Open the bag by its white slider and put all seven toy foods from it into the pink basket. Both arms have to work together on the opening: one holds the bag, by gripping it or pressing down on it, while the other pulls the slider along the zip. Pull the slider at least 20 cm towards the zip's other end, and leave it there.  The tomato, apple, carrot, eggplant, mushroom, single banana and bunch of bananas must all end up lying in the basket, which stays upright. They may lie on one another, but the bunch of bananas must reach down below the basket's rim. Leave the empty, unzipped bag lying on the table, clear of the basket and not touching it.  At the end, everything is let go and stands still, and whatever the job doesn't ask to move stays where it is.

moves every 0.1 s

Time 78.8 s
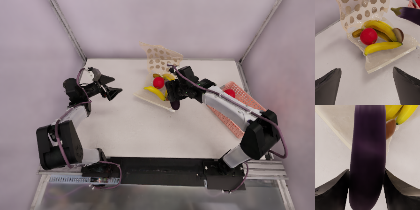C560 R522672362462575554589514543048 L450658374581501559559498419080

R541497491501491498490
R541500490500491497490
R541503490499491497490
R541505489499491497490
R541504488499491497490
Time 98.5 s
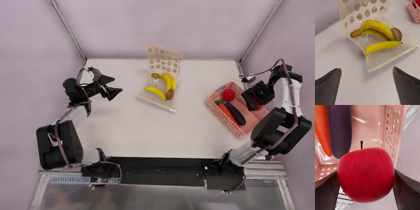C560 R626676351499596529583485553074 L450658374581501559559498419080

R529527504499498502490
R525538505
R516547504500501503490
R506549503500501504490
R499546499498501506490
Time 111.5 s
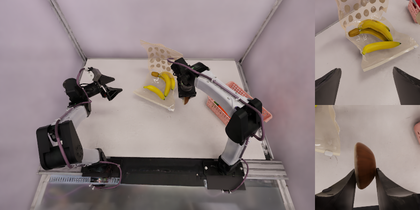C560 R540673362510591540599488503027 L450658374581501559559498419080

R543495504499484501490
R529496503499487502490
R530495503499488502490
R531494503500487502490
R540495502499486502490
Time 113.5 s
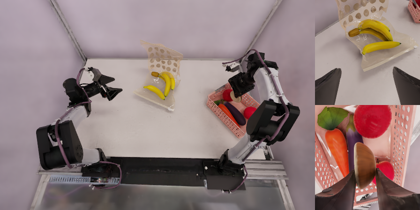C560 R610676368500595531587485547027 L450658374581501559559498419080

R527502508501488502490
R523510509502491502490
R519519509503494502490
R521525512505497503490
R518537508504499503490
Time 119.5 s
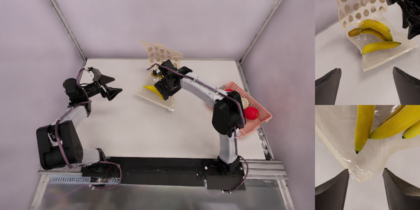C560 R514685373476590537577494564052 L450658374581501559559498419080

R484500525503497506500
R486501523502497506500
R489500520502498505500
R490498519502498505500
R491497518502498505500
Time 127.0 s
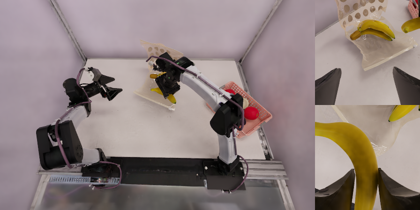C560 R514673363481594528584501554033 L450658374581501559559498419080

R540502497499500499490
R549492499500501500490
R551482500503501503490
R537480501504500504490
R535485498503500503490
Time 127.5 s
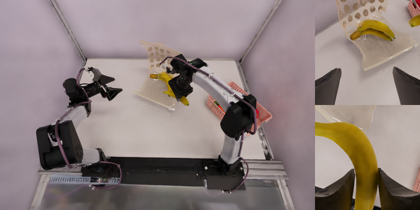C560 R530675362486596524586500550033 L450658374581501559559498419080

R536490497501499502490
R543494495500500501490
R538492497
R538490496501500501490
R538489495501499502490
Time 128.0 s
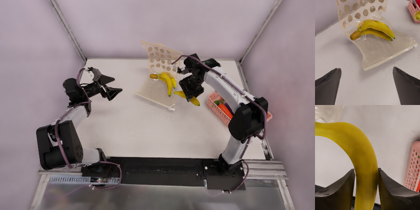C560 R544675361488597523588500548033 L450658374581501559559498419080

R545492493500500501490
R539492493
R539492491500500500490
R538493489499499501490
R544495487498499501490
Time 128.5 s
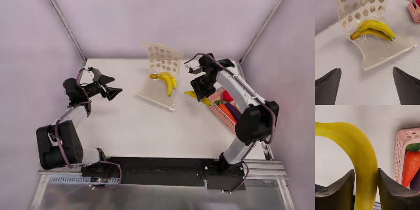C560 R560675361489597522589500546033 L450658374581501559559498419080

R539494489
R538494489498500500490
R537494488498499500490
R543495486497500500490
R537495486
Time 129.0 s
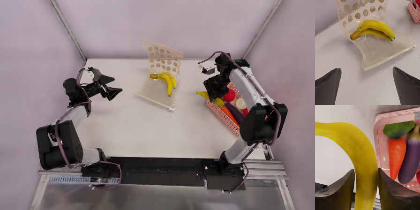C560 R576675360492598519591500542033 L450658374581501559559498419080

R537495487498500500490
R536495488
R542496489499500500490
R536496490
R534502492500500500490
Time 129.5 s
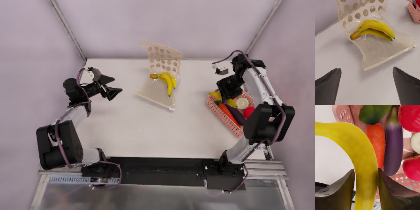C560 R592676359494598518592499538033 L450658374581501559559498419080

R533507495500500500490
R539513497501501500490
R532511500
R521523502502501501490
R510535503
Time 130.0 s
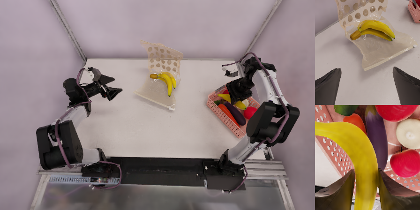C560 R603680357496598519594497535033 L450658374581501559559498419080

R507542503501500502490
R504541499500500502490
R503537496499501502490
R501525496
R501514498
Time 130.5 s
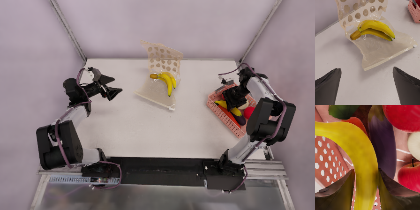C560 R604693356495599516594499535033 L450658374581501559559498419080

R502507499
R501506497
R500506492497501502516
R499506489496501503515
R497492486494501503515
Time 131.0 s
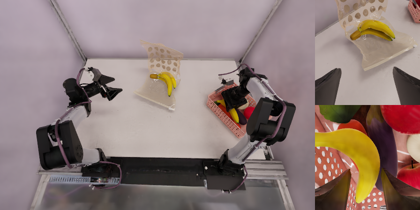C560 R604694356495599516594499535046 L450658374581501559559498419080

R495477485493502503500
R487456491497504502500
R481440500501506501500
R469447504507509500500
R458458503511511499500
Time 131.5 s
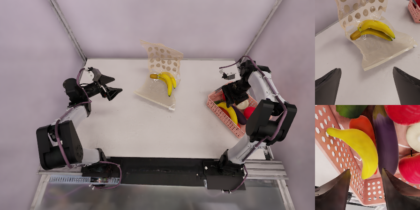C560 R599682357494598517595500532047 L450658374581501559559498419080

R454469500513513499500
R454478498512514499500
R456486499511515498500
R458491501511515498500
R457491501512514498500
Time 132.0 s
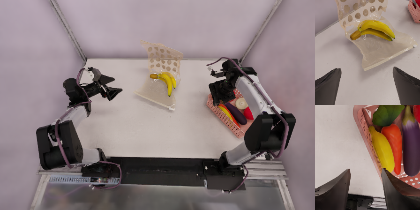C560 R581677355497597526597496524047 L450658374581501559559498419080

R458489502513514498500
R459487503514514499500
R459487504514514499500
R460488504514514499500
R460488504514514499500
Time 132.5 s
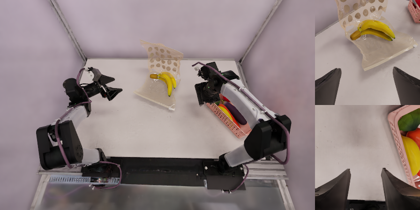C560 R563676354502594535598492516047 L450658374581501559559498419080

R460488504515514499500
R460488506515514499500
R460488508515514499500
R459489514516514499500
R457488520517514500500
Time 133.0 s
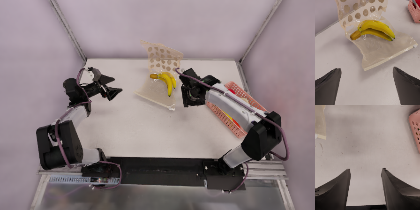C560 R544676352508589545599487508047 L450658374581501559559498419080

R456487523519514501500
R470486521516512501500
R472487525517512501500
R472488530518513501500
R465489536520513501500
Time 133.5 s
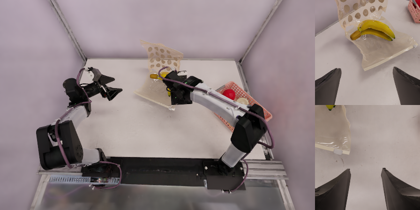C560 R531677358514582555599485497047 L450658374581501559559498419080

R470490529518510501500
R474491533518510501500
R480491538519511501500
R478491544520512501500
R482492537517510501500
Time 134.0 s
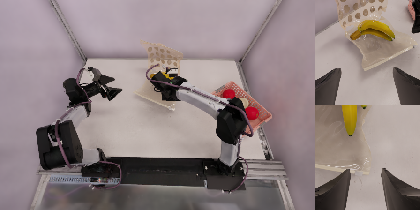C560 R521680368520574564598485487047 L450658374581501559559498419080

R484492531515508500500
R487490527513507501500
R487489526513507501500
R488491523511506501500
R490491519510505501500
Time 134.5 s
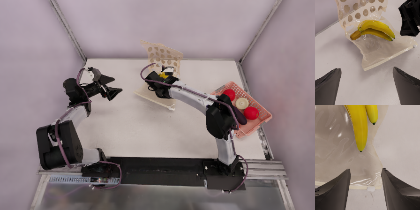C560 R516683375524570567597485481047 L450658374581501559559498419080

R491490517510505501500
R492488516510504501500
R491487516510504501500
R492488515509504501500
R492488514509504501500
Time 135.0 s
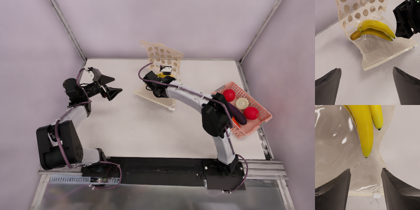C560 R514685378526568569597485479047 L450658374581501559559498419080

R494487512508504501500
R496487510508504501500
R497485508507503501500
R498485507507503501500
R497485507507503501500
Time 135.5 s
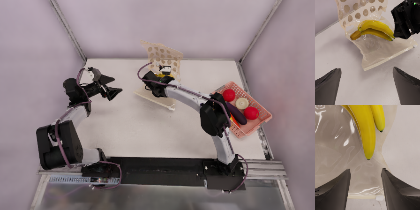C560 R514685379526567569596485478047 L450658374581501559559498419080

R497485507507503501500
R498487506506502501500
R499492504504502500500
R501497502
R500498501
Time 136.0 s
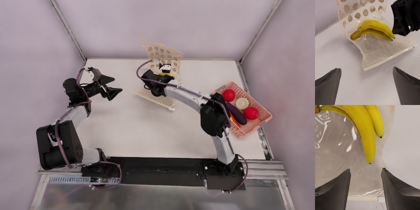C560 R513682380528563573596487475047 L450658374581501559559498419080

hold
hold
hold
hold
R500502499
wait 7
R498504510500495501500
R496507521501491502500
R501515532501487502500
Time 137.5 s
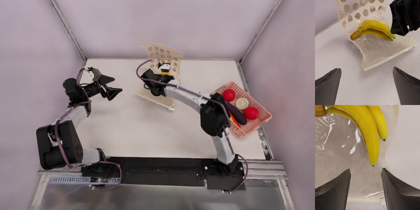C560 R511681383524562575597488478047 L450658374581501559559498419080

R508524539501486501500
R511521532500489500500
R510519531500492500500
R506519528500493501500
R508525526499495500500
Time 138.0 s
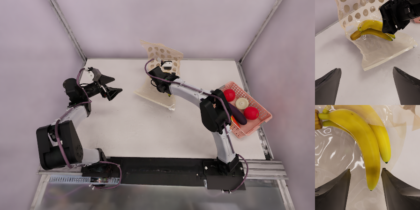C560 R516689393518562576598488486047 L450658374581501559559498419080

R511528525498498500500
R511521519
R506511512
R500500508501498502460
R499496506502499502460
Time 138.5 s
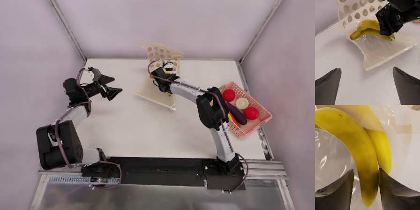C560 R519696397520564574598485486032 L450658374581501559559498419080

R497493497501499502465
R495489488501500502472
R492481475500500501472
R491473463500501500472
R491461455499500500490
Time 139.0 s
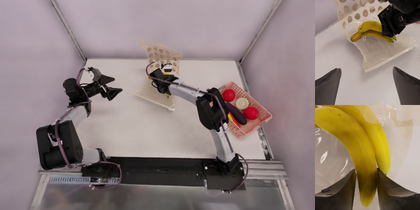C560 R516695392520565573598484488029 L450658374581501559559498419080

R494450455
R503441463
R511438470502505500490
R515437465502508500490
R516436457503511501490
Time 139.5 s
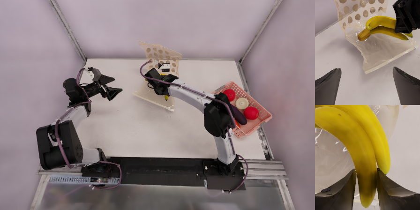C560 R514680379520567571598484488029 L450658374581501559559498419080

R511438446504510502490
R505439440505507504490
R506453458505506503490
R510466476505506502490
R514478493504506501490
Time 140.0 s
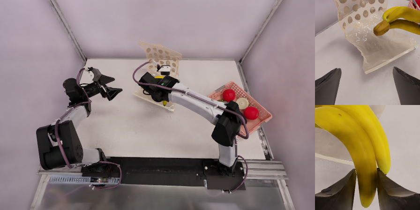C560 R511667363519567572598487485029 L450658374581501559559498419080

R515484499504506500490
R513484500504504500490
R512484501504504500490
R510484501504503501490
R508486502504502501490
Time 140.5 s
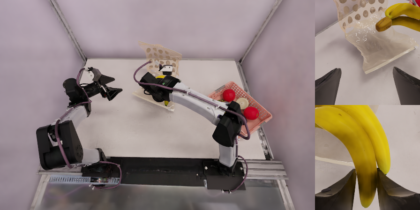C560 R514665362522566572597487482029 L450658374581501559559498419080

R505490502503502501490
R502496501
R499503501
R498505500
R498504501
R498504501
R498504501
R498504500
R498504500
R498504500
R498504500
R498504500
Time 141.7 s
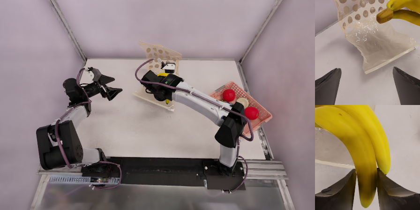C560 R515662363523564574597488480028 L450658374581501559559498419080

R499504500
R499503500
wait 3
R511500498499498500490
R523500497
R538500494
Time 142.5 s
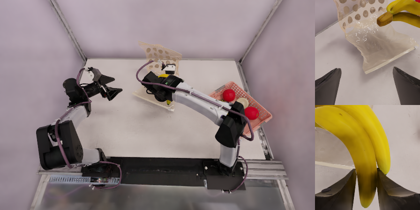C560 R518665362525565572597485480028 L450658374581501559559498419080

R546494491500498500490
R546488490501497502490
R531488493502496502490
R531494493500496501490
R532499492499496500490
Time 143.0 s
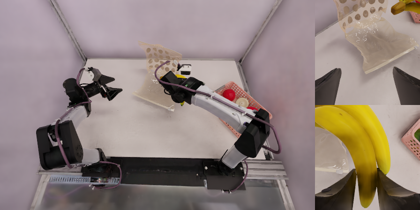C560 R535663360526564572597484480028 L450658374581501559559498419080

R540503490498497499490
R533499491499497500490
R533496492500496501490
R533498492500496501490
R540501490498496500490
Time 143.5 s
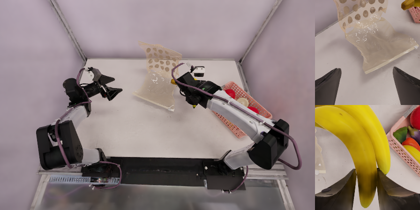C560 R550663357528565570596481479028 L450658374581501559559498419080

R531500492499496500490
R530500492499495500490
R530502492499494500490
R538504490498494499490
R529502493499495500490
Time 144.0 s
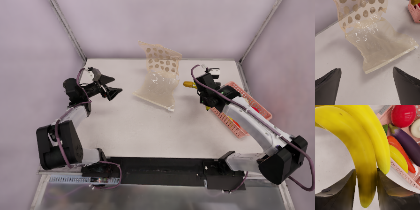C560 R566663353530566569595479479028 L450658374581501559559498419080

R527500494500494500490
R527502495500493500490
R536505493499493500490
R527503495500494500490
R525501496501492501490
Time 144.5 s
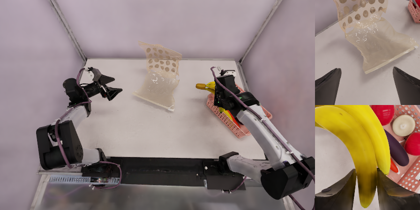C560 R581662350531567567595477479028 L450658374581501559559498419080

R524502498501491501490
R533504497501492500490
R525502498502493500490
R522500501503492500490
R524500503504491500490
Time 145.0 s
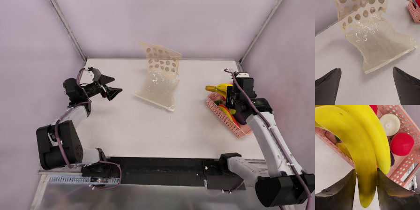C560 R595663347532568566595476479028 L450658374581501559559498419080

R533500503504493500490
R527500503505493500490
R523504506506493499490
R523510507507493499490
R529514507507495498490
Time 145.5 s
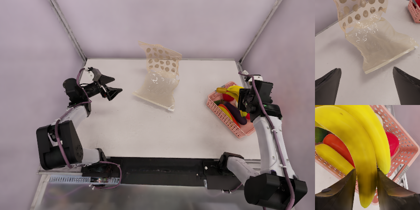C560 R609666345534568565594475476028 L450658374581501559559498419080

R523509508507496498490
R512515511508495498490
R504525513508495499490
R503536510507496500490
R501539504504497501490
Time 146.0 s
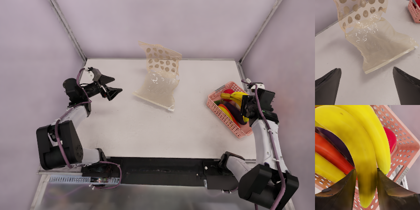C560 R616678343537568564593474474028 L450658374581501559559498419080

R498535503503497501490
R496523506504496501490
R496513508504496500490
R497503510505496500490
R497501510505496500490
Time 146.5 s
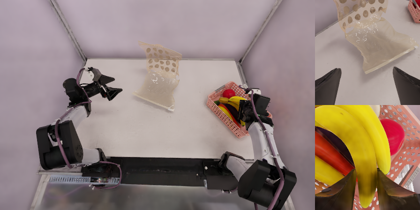C560 R616685342537569563593475473028 L450658374581501559559498419080

R496502508504496500490
R495504505503496501525
R494506502501496502525
R493495498499498502524
R491483494497499503500
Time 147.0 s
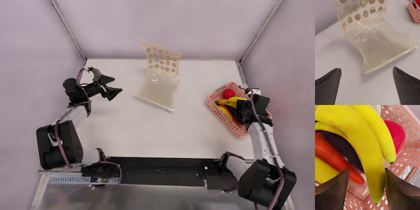C560 R616685342536569563593475474052 L450658374581501559559498419080

R484464492498501504535
R479445492500504504535
R463442491504507506525
R453451485506511509500
R445465479505512512500
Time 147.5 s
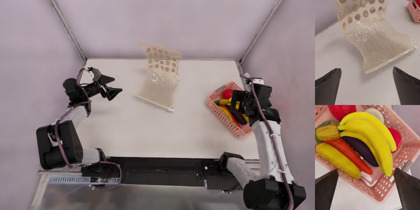C560 R604665343534566567594481472086 L450658374581501559559498419080

R445471476504514512500
R453474478504514511500
R460476481504514509500
R469480482503515508500
R473484486502511506500
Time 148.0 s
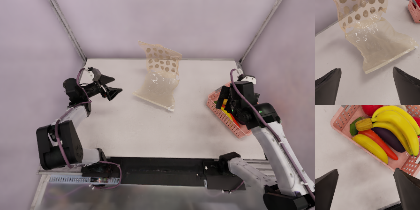C560 R584654338530565570594494465086 L450658374581501559559498419080

R477487490502508505500
R483490492502505503500
R487491493501504502500
R490490494501503502500
R492491496501502501500
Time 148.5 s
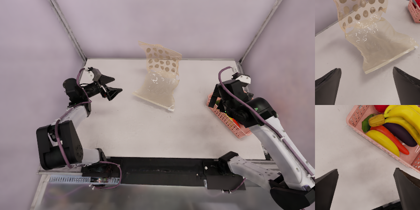C560 R575651337528565571593500464086 L450658374581501559559498419080

R493493496
R494494496501501500500
R494494496
R497495496
R498495497500501500500
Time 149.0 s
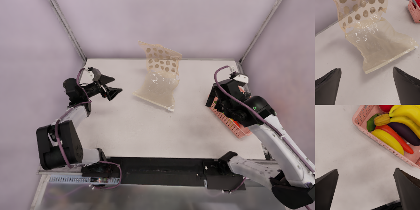C560 R572649337526565572593501464086 L450658374581501559559498419080

R498495497
R499496497
R499496496
R501498496
R502498496
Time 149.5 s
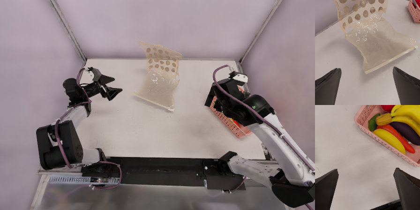C560 R571649337526565572593502464086 L450658374581501559559498419080

R502498497
R502498497
R502498497
R502498498
R502499499
